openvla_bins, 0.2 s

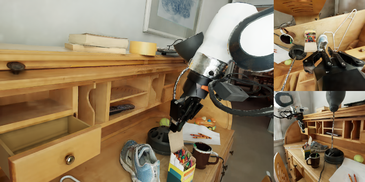R 115 105 507, -35 88 31, -73 -5 -68, 15. Camera 451, 10 -96 -25

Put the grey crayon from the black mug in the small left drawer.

157 129 155 114 134 127 48
